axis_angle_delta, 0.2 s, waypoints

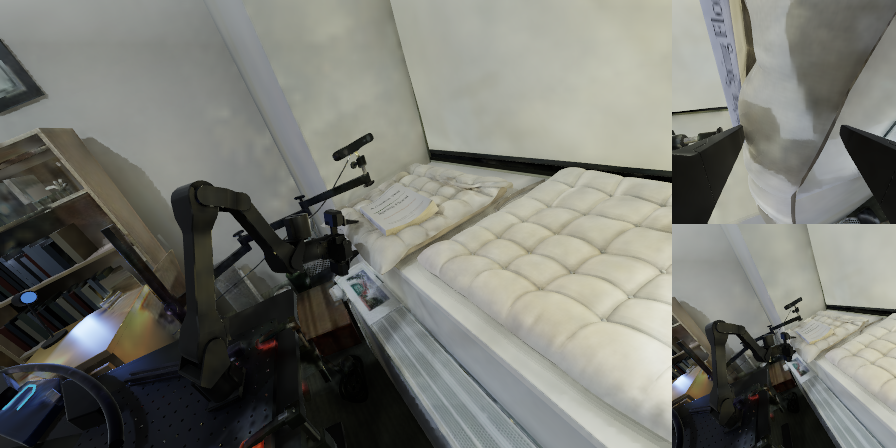R 357 317 27, 85 40 -34, -31 -16 -94, 86. Camera 322 -384 411, -1 91 -42, 91 -17 -38

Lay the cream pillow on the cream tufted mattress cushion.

position: 0.2 0.2 -0.1; rotation: 0.37 -0.90 0.25 2.0; gripper: 8.6
